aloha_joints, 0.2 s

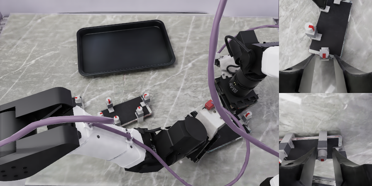R joints 8 93 57 -45 -2 -12, 272 -267 54, 17 6 -98, 34 -94 0, 33. L joints -74 115 60 25 -19 -11, 188 -169 53, 54 -69 -48, -79 -61 0, 36. Camera -116 2 711, 57 0 -82, 0 -100 0
[-1.298, 2.005, 1.045, 0.429, -0.336, -0.184, 0.41, 0.134, 1.615, 0.996, -0.780, -0.038, -0.204, 0.38]

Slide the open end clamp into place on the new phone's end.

[-1.294, 2.040, 1.065, 0.444, -0.339, -0.186, 0.42, 0.147, 1.648, 0.986, -0.745, -0.031, -0.200, 0.37]
